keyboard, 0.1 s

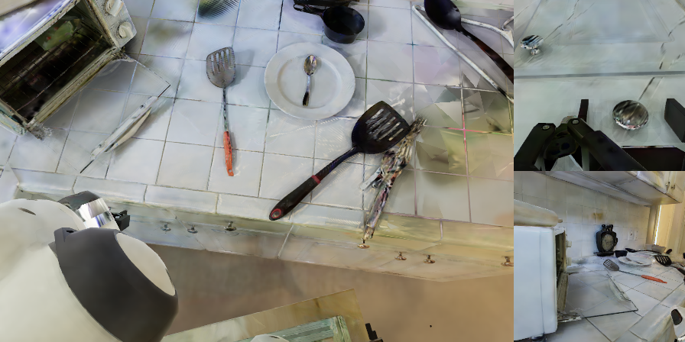R -368 901 213, 6 90 43, -99 0 15, 74. Camera 755, 0 94 34, 100 0 0

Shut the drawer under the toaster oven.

> d3 r17 s12 k2 z13
